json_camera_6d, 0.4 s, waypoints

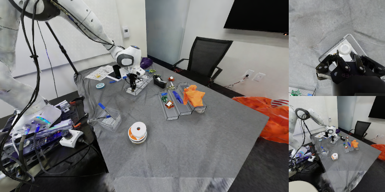R -108 -59 841, -14 77 62, -28 -63 72, 50. Camera 535, -6 -74 -67
{"arm": {"position": [-0.108, -0.059, 0.841], "rotation": [-0.948, 0.073, -0.310, -0.284, -0.635, 0.719], "gripper": 0.050}}

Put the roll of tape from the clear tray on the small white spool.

{"arm": {"position": [-0.109, -0.062, 0.839], "rotation": [-0.948, 0.073, -0.310, -0.284, -0.635, 0.719], "gripper": 0.009}}
